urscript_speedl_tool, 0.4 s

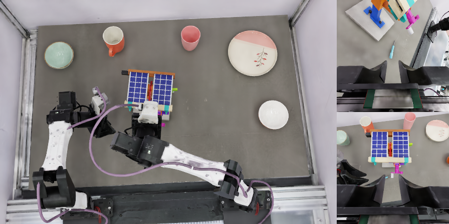R -72 1191 285, 7 56 83, 100 2 -9, 40. L -219 1310 293, 79 59 15, 49 -47 -73, 36. Camera 1441, 0 97 26, 100 0 0

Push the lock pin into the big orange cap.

speedl(in_tool([-0.075, 0.022, -0.030, -0.01, -0.08, 0.02]), a=5) # right
rq_move(138) # right
speedl(in_tool([-0.055, 0.010, 0.015, 0.11, -0.08, 0.41]), a=5) # left
rq_move(145) # left
